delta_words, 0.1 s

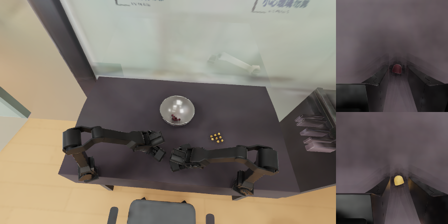R 108 919 293, -8 95 31, 97 0 25, 25. L -75 919 364, 19 94 27, 82 0 -58, 24. Camera 936, 1 83 56, 100 -1 0

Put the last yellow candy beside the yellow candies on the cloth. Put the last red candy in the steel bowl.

R left 1 down 4 away 1 tipaway 0 close 18 L down 4 away 1 tipaway 0 close 16
